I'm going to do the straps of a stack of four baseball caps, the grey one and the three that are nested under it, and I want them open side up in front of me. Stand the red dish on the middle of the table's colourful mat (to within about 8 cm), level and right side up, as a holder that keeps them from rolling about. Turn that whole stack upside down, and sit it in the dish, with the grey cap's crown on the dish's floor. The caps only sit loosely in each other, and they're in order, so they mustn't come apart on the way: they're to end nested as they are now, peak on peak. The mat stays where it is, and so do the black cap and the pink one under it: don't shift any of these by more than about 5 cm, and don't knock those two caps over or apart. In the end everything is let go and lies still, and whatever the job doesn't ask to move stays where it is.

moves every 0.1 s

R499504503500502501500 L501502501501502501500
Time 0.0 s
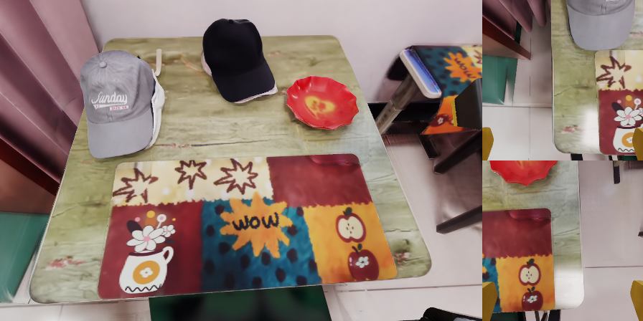C558 R588567313500590543600500501093 L408565303493590543600504507093

R497507506501504503500 L503505502501503502500
R494516514502510506493 L506511505503507505500
R491523521503515510493 L509513508506512508500
R487526528505520512489 L512513511510515510500
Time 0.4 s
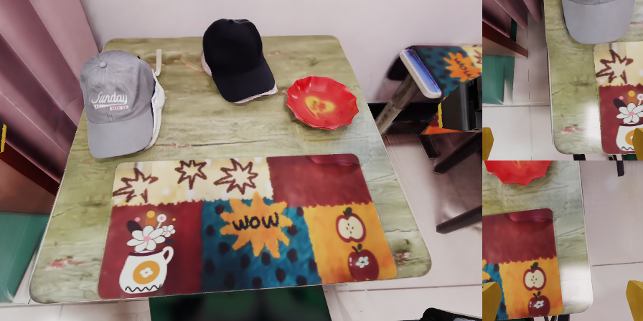C558 R587574316499591541600505493085 L410572303495591541600506500093

R486526533507523514493 L512510514513517512500
R486525536508524515490 L511509516514517513500
R487525538508525516494 L511508519514518514500
R487526539507525517491 L510509520514517515500
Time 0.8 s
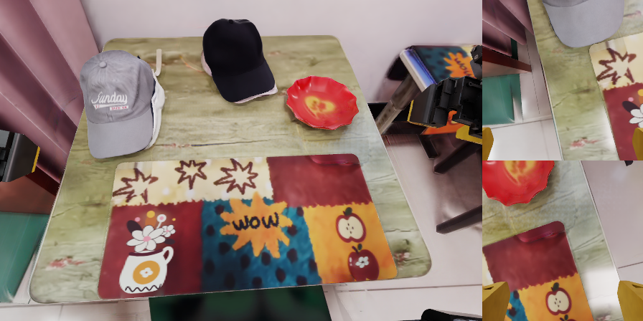C558 R583584323496589544595518473073 L415580305494588548597515484093

R486527540507525518493 L510509520514517515500
R485528540506525518490 L510508519514516516500
R483527540506525519494 L510507520515516516500
R483527540506524520491 L511506520515516516500
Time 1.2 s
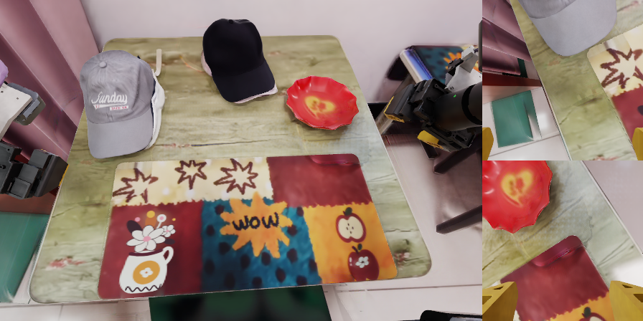C558 R579595333494588547582531452061 L419588308492584554590529468093

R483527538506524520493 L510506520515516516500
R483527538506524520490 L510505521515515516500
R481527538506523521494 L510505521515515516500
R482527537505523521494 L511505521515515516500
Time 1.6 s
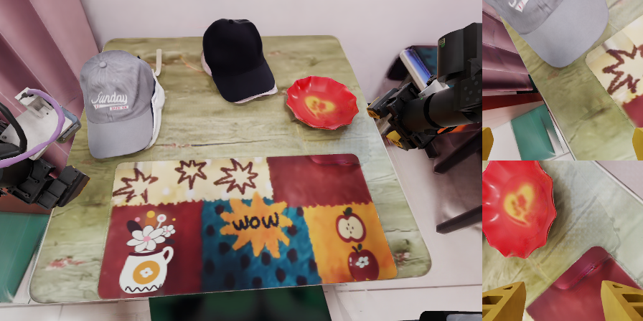C558 R575606342491586550563544436050 L423596312491579560579542456093

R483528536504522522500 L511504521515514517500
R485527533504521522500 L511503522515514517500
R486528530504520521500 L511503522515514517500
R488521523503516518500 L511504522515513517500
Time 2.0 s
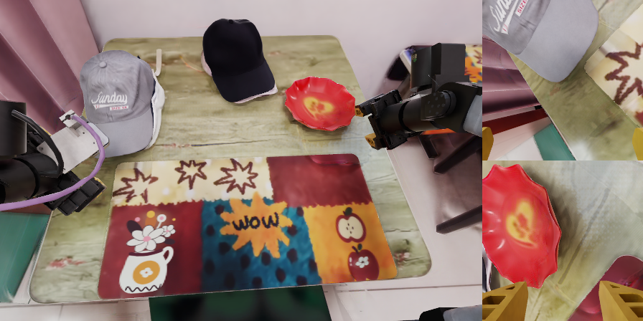C558 R572617349487584553540553426048 L428602315490573567564557448093

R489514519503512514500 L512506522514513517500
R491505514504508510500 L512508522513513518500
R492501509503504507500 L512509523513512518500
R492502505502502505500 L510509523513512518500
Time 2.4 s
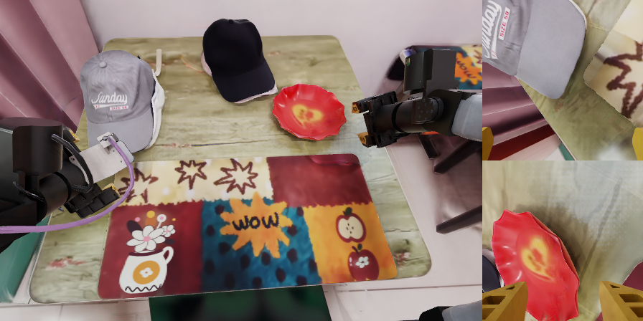C558 R572618353485581556529558424047 L432609318489567573546569444093

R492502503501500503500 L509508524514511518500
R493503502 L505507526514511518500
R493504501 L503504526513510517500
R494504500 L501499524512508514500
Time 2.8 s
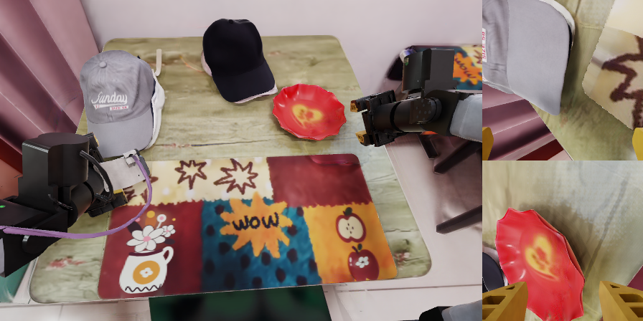C558 R570618354484580557528559425047 L433617322487562577527577443093

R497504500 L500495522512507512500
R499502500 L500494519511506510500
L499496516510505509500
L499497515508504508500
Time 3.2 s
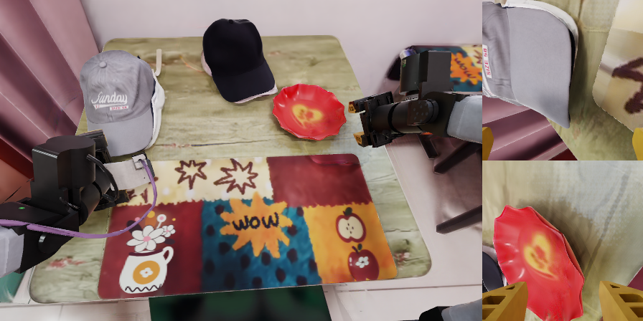C558 R570619354483580557528559425047 L434619326487557581516582445093

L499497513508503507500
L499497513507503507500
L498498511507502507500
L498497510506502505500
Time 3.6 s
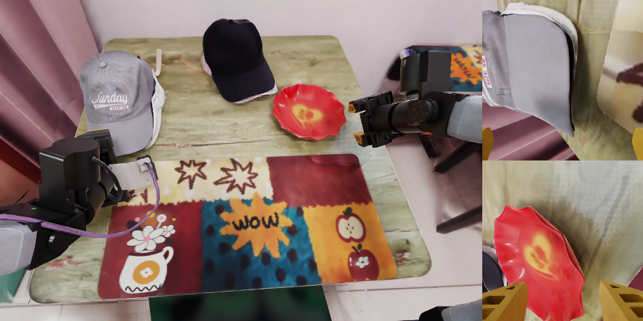C558 R570619354483580557528559425047 L434621328487554583509584447093

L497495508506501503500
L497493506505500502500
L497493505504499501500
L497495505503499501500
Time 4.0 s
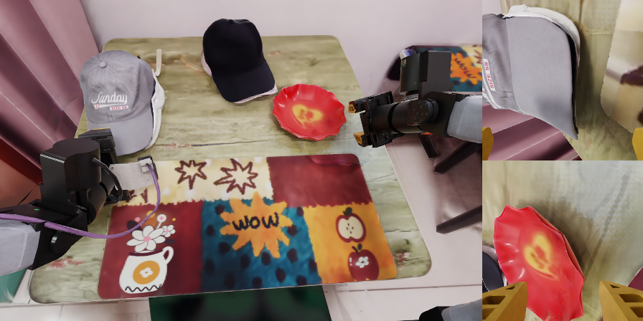C558 R570619354483580557528559425047 L434620329488552585506585448093

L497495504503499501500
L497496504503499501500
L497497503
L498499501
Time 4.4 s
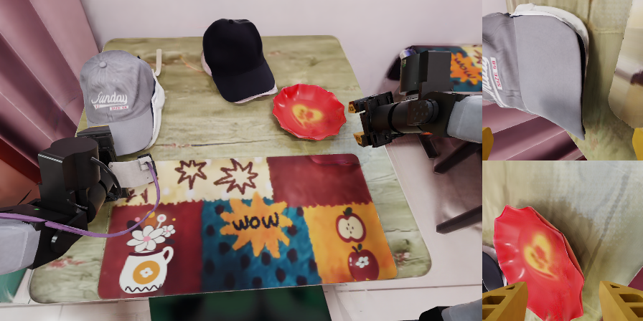C558 R570619354483580557528559425047 L434619330487550586506587451093

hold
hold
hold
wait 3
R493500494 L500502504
